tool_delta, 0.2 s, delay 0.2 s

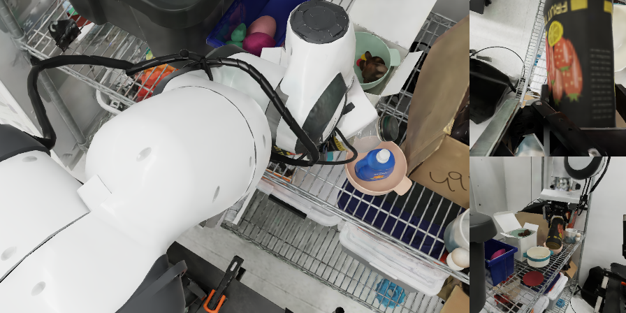R 152 907 410, 16 99 2, 20 -5 98, 67. Camera 1110, 0 93 38, 100 0 0

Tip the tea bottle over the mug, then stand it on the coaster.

R551520491501463490460
